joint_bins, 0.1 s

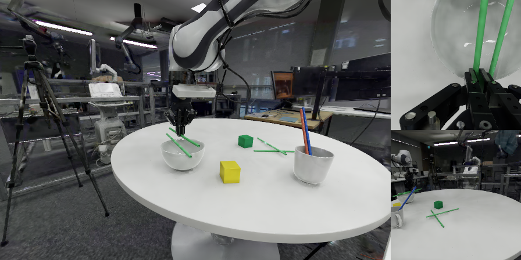R joints 24 40 3 -85 -2 129 30, 661 314 110, 5 1 -100, 6 100 2, 7. Camera 169 570 271, 81 -53 -26, -55 -84 1

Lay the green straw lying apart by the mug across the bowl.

130 128 128 126 128 130 130 21
